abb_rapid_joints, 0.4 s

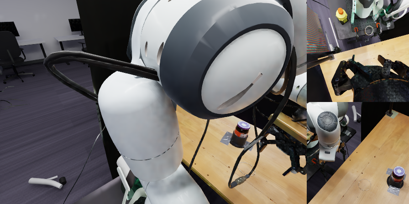R joints -5 -15 -12 -136 0 105 -6, 366 -106 269, -25 13 -96, 19 98 8, 88. Camera -148 -168 722, 47 71 -53, 83 -55 0
MoveAbsJ [-4.7,-15.4,-12.4,-135.8,-0.3,105.1,-6.3], vmax, fine, tool0;
g_MoveTo 88.0;

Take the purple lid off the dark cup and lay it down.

MoveAbsJ [-2.2,-9.4,-9.0,-131.4,3.2,110.0,3.6], vmax, fine, tool0;
